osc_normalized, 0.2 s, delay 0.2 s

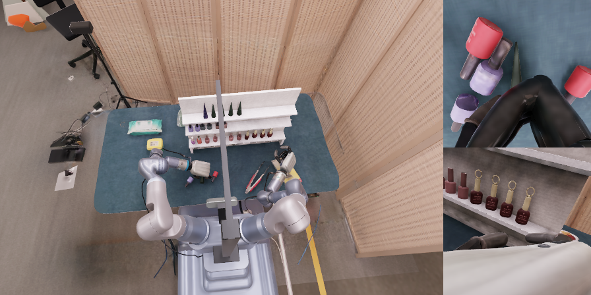R 442 -328 109, 89 45 -2, 44 -86 26, 23, tips -11 94 115, -30 116 140, -36 77 107, -45 70 82, -59 66 70. L 324 111 18, -20 2 -98, -9 -100 0, 32, tips 0 90 117, 17 119 145, 21 79 91, 37 76 80, 50 77 62. Camera -143 14 1289, 46 -1 -89, -4 -100 0

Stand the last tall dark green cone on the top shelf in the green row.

[0.000, 0.000, 0.000, 0.000, 0.000, 0.000, 0.45, 0.000, 0.000, 0.000, 0.000, 0.000, 0.000, 0.000, 0.000, 0.000, 0.000, 0.000, 0.000, 0.000, 0.000, 0.000, 0.000, -0.001, -0.004, 0.000, 0.000, 0.000, 1.00, -0.006, 0.015, -0.036, 0.002, -0.041, -0.016, 0.000, 0.000, 0.000, 0.000, 0.000, 0.000, 0.000, 0.000, 0.000]
